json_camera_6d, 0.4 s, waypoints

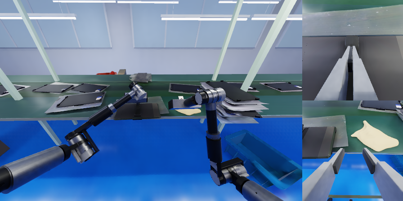R 171 43 670, -4 18 98, 100 -2 5, 35. L -108 24 827, -4 36 93, 100 -3 6, 0. Base. Camera 510, 0 -85 -53
{"right": {"position": [0.171, 0.043, 0.670], "rotation": [-0.033, -0.983, 0.178, 0.998, -0.024, 0.049], "gripper": 0.035}, "left": {"position": [-0.108, 0.024, 0.827], "rotation": [-0.051, -0.934, 0.355, 0.998, -0.032, 0.059], "gripper": 0.000}, "base": [0.000, 0.000, 0.000]}

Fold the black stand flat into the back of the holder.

{"right": {"position": [0.171, 0.043, 0.670], "rotation": [-0.032, -0.984, 0.178, 0.999, -0.024, 0.049], "gripper": 0.034}, "left": {"position": [-0.109, 0.029, 0.844], "rotation": [-0.066, -0.895, 0.441, 0.997, -0.042, 0.065], "gripper": 0.000}, "base": [0.000, 0.000, -0.001]}
